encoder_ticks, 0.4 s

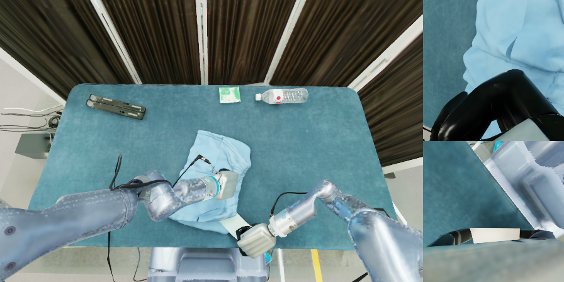R joints 66 -92 -22 -47 -156 82 -11, 205 -137 24, 5 -3 -100, -78 63 -6, 62, tips -20 85 129, -31 137 140, -33 76 90, -45 76 72, -61 78 61. L joints -104 -75 -3 -88 40 -1 64, 364 -3 114, 19 49 -85, -4 -86 -51, 63, tips -3 83 130, 11 137 141, 18 75 89, 32 78 73, 50 79 67. Camera 272 -7 751, 36 1 -93, 2 -100 0
2797,1002,1795,1511,276,2980,1924,62,-20,85,129,-31,137,140,-33,76,90,-45,76,72,-61,78,61,869,1191,2016,1044,2505,2039,2776,63,-3,83,130,11,137,141,18,75,89,32,78,73,50,79,67

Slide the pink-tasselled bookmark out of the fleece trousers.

2721,1018,1774,1586,256,3059,1891,19,-20,85,129,-31,137,140,-33,76,90,-45,76,72,-61,78,61,869,1191,2016,1044,2505,2039,2776,60,-3,82,130,11,137,141,18,75,89,32,78,73,50,79,67
